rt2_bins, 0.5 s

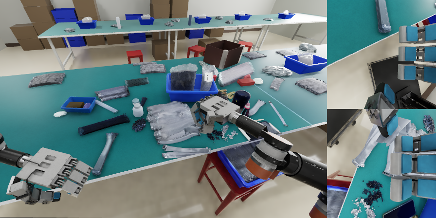R 561 -165 166, -5 3 -100, -100 -2 5, 0, tips -97 -74 129, -83 -87 117, -50 -87 91, -26 -103 87. L 310 350 81, 4 -3 -100, 31 -95 4, 18, tips -99 70 133, -89 98 124, -63 114 123, -35 126 114. Base. Head 0 41. Camera 126 1 655, 75 0 -66, 0 -100 1

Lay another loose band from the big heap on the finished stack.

0 128 128 128 128 128 128 255 128 128 128 128 128 128 128 128 128 128 128 128 128 128 128 128 128 128 222 128 128 128 128 128 128 128 128 128 128 128 128 128 143 132 128 128
